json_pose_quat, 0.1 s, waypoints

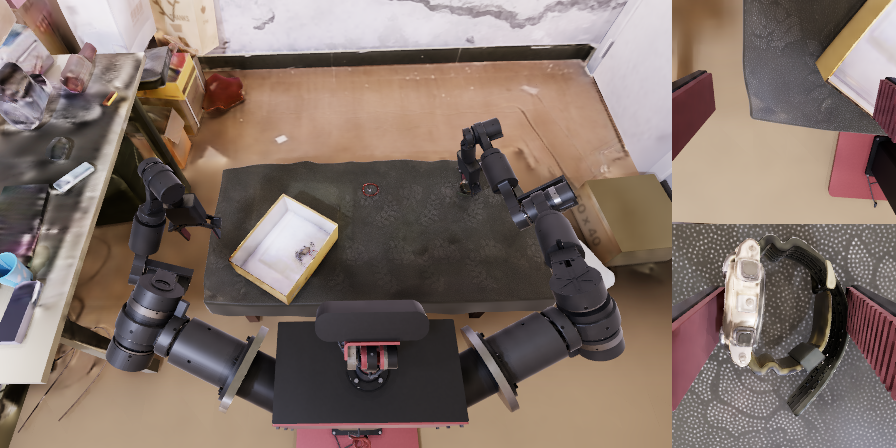R 682 -457 42, 12 -29 -95, -94 -34 -1, 64. L 383 467 245, 2 -2 -100, 4 -100 2, 86. Camera -170 39 1327, 48 2 -88, -1 -100 -2
{"right": {"position": [0.682, -0.457, 0.042], "rotation": [0.087, 0.808, -0.567, 0.133], "gripper": 0.064}, "left": {"position": [0.383, 0.467, 0.245], "rotation": [0.010, 1.000, 0.022, 0.009], "gripper": 0.086}}

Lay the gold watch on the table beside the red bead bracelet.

{"right": {"position": [0.689, -0.431, 0.041], "rotation": [0.074, 0.856, -0.497, 0.127], "gripper": 0.054}}
